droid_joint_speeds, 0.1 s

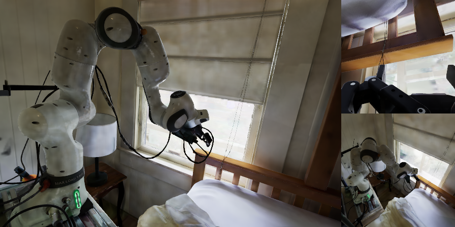R joints -58 15 33 -141 -17 192 -1, 588 -208 217, 62 -10 -78, 16 99 0, 88. Camera -177 -613 568, 74 63 -23, 66 -75 9

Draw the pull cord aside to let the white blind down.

[-0.47, 0.23, 0.36, 0.34, -0.15, -0.01, -0.07, 0.00]
